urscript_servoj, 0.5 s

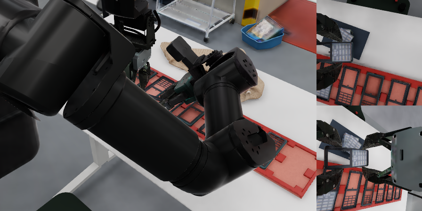R joints -36 -36 49 -90 -4 14 71, 404 -34 62, -18 68 -71, 97 26 0, 54. L joints -95 14 -109 -91 -86 -71 -4, 388 30 70, 0 -1 -100, 97 25 0, 54. Camera -182 -559 763, 55 49 -67, 67 -75 0
servoj([-0.6301, -0.6336, 0.8586, -1.5718, -0.0640, 0.2413, 1.2450]) # right
rq_move(111) # right
servoj([-1.6593, 0.2386, -1.9090, -1.5797, -1.4970, -1.2324, -0.0757]) # left
rq_move(109) # left

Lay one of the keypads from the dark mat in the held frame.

rq_move(149) # right
servoj([-1.6571, 0.2332, -1.9093, -1.5725, -1.4985, -1.2321, -0.0726]) # left
rq_move(191) # left
